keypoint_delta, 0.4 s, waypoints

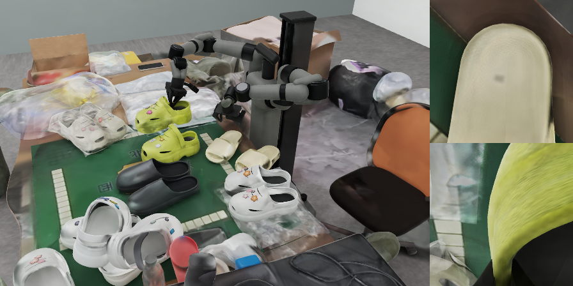R -197 854 1560, -28 95 -14, 48 1 -88, 7. L 71 905 1492, 14 93 33, 92 0 -40, 89. Camera 1013, 0 56 83, 100 0 0

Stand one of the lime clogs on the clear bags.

R482497647499498499490497508 L500500500500500500500500500
